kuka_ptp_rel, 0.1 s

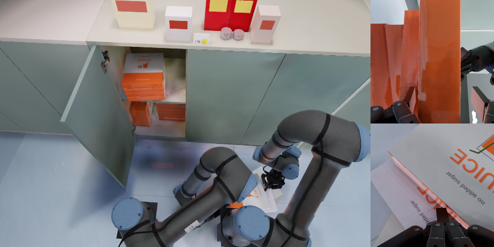R joints -112 -139 -126 -35 94 185, 243 -452 165, -44 25 -86, 49 87 0, 0. L joints -143 -170 -126 -66 -84 89, 177 -267 165, 52 -85 -5, 3 -4 100, 70. Camera -111 7 1454, 51 3 -86, 7 -100 0

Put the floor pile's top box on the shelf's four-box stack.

R: PTP_REL {A1 -0.12, A2 0.00, A3 0.08, A4 -0.09, A5 -0.06, A6 -0.10}
R: GRIP(0.0)
L: GRIP(70.4)
